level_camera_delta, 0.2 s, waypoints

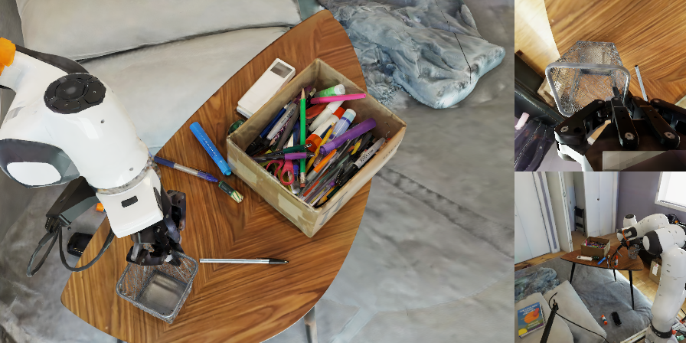R -124 994 363, 26 94 -24, 43 11 89, 6. Camera 1106, 0 89 45, 100 0 0

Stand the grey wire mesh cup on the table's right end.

R498502500500501500494
